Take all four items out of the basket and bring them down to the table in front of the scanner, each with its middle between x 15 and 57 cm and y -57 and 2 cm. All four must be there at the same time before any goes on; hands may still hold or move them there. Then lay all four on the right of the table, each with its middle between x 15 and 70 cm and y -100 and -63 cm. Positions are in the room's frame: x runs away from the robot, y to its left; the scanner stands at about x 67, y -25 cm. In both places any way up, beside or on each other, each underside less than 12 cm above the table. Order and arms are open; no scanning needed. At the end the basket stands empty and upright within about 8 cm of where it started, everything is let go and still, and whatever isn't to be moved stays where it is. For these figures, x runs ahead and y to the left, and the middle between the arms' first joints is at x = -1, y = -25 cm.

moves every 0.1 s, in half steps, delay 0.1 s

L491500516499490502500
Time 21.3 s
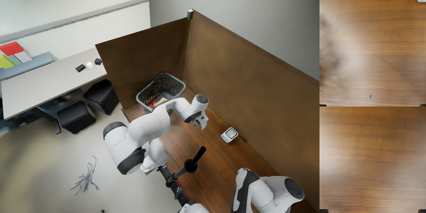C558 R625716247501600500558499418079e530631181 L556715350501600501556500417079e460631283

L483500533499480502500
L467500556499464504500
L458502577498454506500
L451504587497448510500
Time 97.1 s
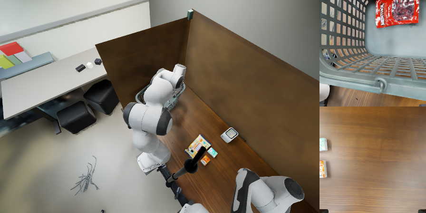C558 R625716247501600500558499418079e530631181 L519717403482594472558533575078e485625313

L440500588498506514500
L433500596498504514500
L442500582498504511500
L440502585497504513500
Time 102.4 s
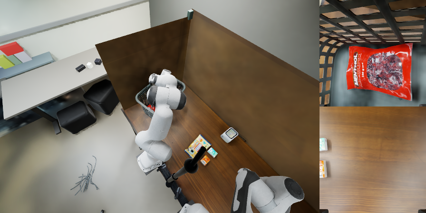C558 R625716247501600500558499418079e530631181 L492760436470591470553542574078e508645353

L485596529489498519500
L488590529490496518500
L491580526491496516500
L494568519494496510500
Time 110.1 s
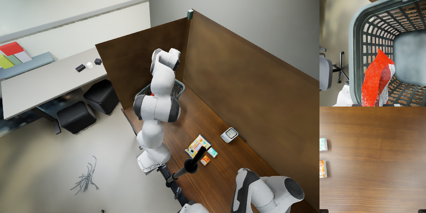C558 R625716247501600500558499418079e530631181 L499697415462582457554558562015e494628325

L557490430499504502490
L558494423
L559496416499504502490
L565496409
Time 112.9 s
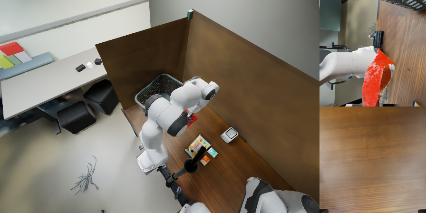C558 R630713233500600501542501409079e525633182 L553719359443565450547576544015e506628318

R510480440496518499500 L552552442494494500490
R511480438496518499500 L554556441495494503490
R511480435496520499500 L555558439495494503490
R514478428496524499500 L560562436495494503490
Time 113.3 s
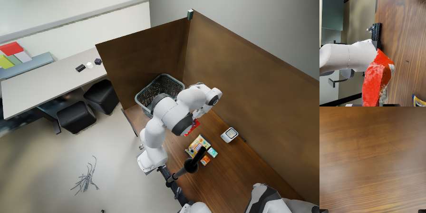C558 R633711226500600502534501406079e523633183 L560727352441562448546579542015e512630320

R508482441497518500500 L550546448496496502490
R509480437496520502500 L553548448496496502490
R511478433496520502500 L560550446496494502490
R513478430494522500500 L565550445496494502490
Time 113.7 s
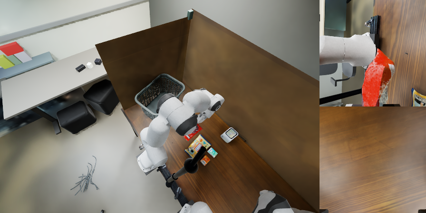C558 R635710219500600502526502403079e522634184 L564734347439559448544581539015e518633321

R515476421494524500500 L569556441495494503490
R518476415496528502500 L573562439495494506490
R516478424496524502500 L565556445496494505490
R518478421496526502500 L567558447496494505490
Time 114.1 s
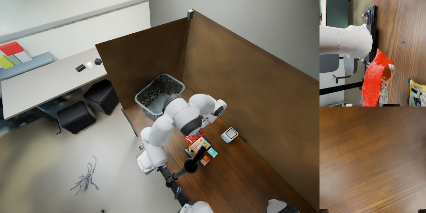C558 R638706207501600502513502401079e521634185 L572743339437556446542583537015e526637323

R521478418495528503500 L570558444496494505490
R516484432495524503500 L559544453496494505490
R520484428495524506500 L560546452496494505490
R524486423495526506500 L561552450496494505490
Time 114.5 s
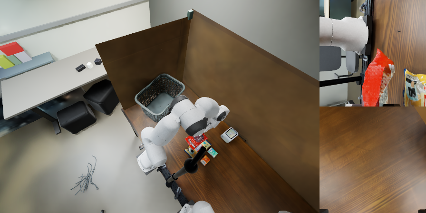C558 R640703198503600503501503400079e520634187 L578752333435552445540585534015e534643324

R528486418495526506500 L560558452495494503490
R532488417493526508500 L558566455497494503490
R525494437493520508500 L546550465499494502490
R524496444492518509500 L538548472499494502490
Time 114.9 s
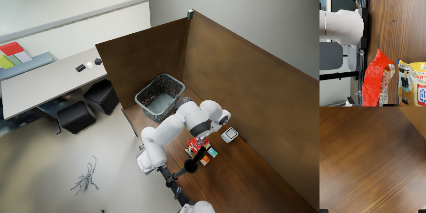C558 R643700188504600503490504401079e522633188 L583760328433550444538587532015e540649326

R522496450492516509500 L534540476500492500490
R518498455495514509500 L530532478501492498490
R518498455495514509500 L528530479501492498490
R515498458495512509500 L525526480501492498490
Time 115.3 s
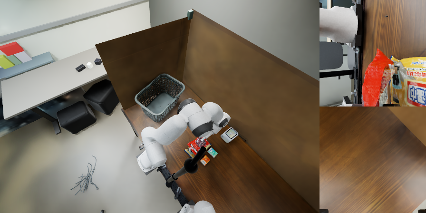C558 R645699183503600503483503401079e524632189 L584766327433549444537587531015e544653327

R514498459493512508500 L524524481501492498490
R513500464493510508500 L524520481503494497490
R513500466493510508500 L524520481503494497490
R512502468493510508500 L523518480501494498490
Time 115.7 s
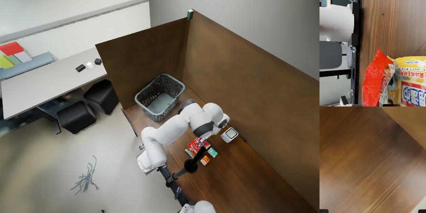C558 R646698179503600503479503402079e526631190 L584770327433549444537587532015e546655327

R510502467493510508500 L521518481501494498490
R509502468493508508500 L521518481501494498490
R508502472495506509500 L523512483501494498490
R508504478495504509500 L523506483501494498490
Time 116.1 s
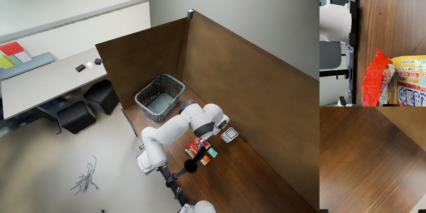C558 R647697177503600503476503403079e527631190 L585772327433549444537587532015e547657327

R507504482495504509500 L523502483501494496490
R506506484493502508500 L520500483501494496490
R505506485493502508500 L520498483501494496490
R505506485495502506500 L516498485
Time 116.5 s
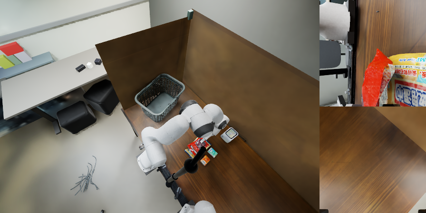C558 R647697177502600502476503403079e528630190 L586773326434549443537587532015e548657327

R506504487495502506500 L511498491
R505504491 L504498498
R504502495
L496498505
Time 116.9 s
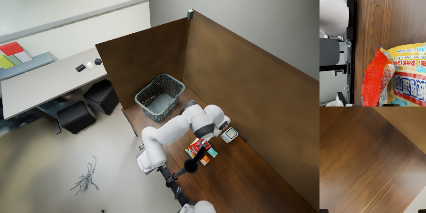C558 R648698175500600500475500403079e529629190 L588773324435550443538587533015e548657326

L497498503
R496498502
R496498502
R496498502
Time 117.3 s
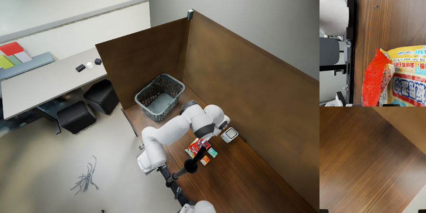C558 R648698175499600500475499403079e530629190 L587773325435550443538587533015e548657326

R496498502
R496498502
R496498502
R496498502
R496498502
R496498502
R496498502 L498498499500500500540
R496498502 L498498499500500500540
R496498502 L498498499500500500540
R496498502 L498498499500500500538
L498498499500498500520
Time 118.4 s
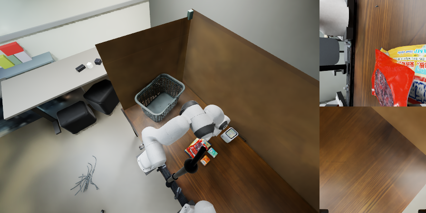C558 R648698175500600500475500403079e530629190 L588773325435550443538587533066e548657326

L497498500500498500511
R499504502
R499504502
R499504502 L496500502
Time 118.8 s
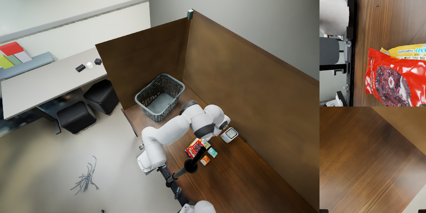C558 R648697175500600500475500403079e530629190 L588773325435550442538586533078e548657326

R499504502 L497512500505500494500
L497524500512500486500
L499540502524500476500
L499548502530500468500
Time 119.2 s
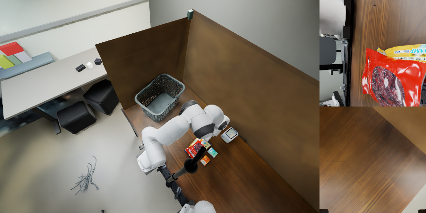C558 R647698175499600500475500403079e530629190 L588775325438554443540584536078e547656326

L512540513534502463500
L526528525537504460500
L540516540537504460500
L548510552537506463500
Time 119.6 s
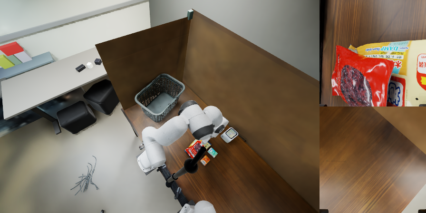C558 R647698175499600500475500403079e530629190 L591782327451573453554568550078e545652323

L515504566534506466500
L480504578533506471500
L445504582529508475500
L425500581527510478500
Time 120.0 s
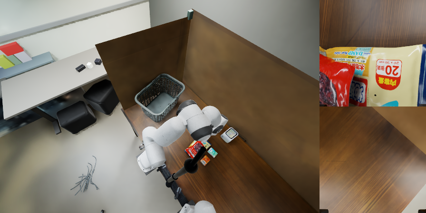C558 R647698175499600500475500403079e529629190 L594784337468589467563546562078e540647321

L432496560520512483500
L430498551520512483500
L427504545520514480500
L426516528522514477500
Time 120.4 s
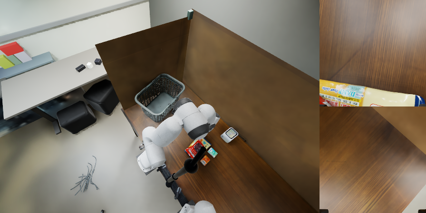C558 R648698175500600500475500403079e529629190 L584785346477594476566533567078e535643321

L423526510522514477500
L431532485520512480500
L442534469517512483500
L467522471510510488500
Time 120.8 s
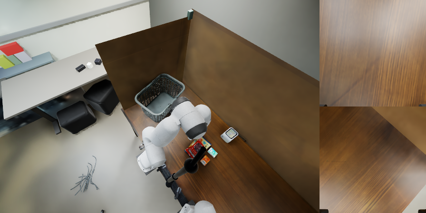C558 R648698175500600500475500403079e529629190 L573790346486598488570518569078e532641320

L479520472508510488500
L486518477508510488500
L492516482506510490500
L489520482505508491500
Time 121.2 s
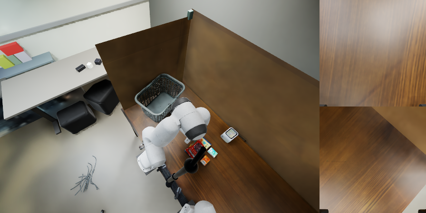C558 R648698175500600500475500403079e529629190 L569792342491599493571511569078e533641320

L490522487504508493500
L494522489504508493500
L497524492502508494500
L498526493503508497500
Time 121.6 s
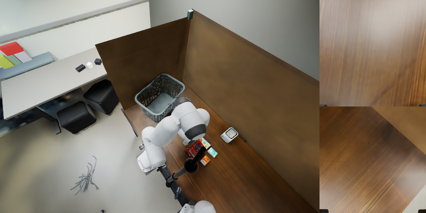C558 R648698175500600500475500403079e529629190 L566793339495600496572507570078e533641320

L498528493503510497500
L499530492503510497500
L499530492503510497500
L502526494501508498500
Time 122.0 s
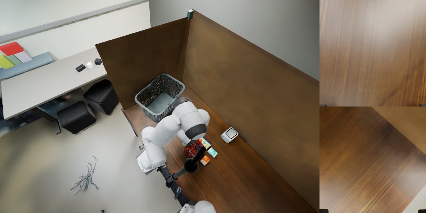C558 R648698175500600500475500403079e529629190 L565794338497600497572504569078e534641320

L506522500500508500500
L509520502498508499500
L511518502498508499500
L511518502498508499500
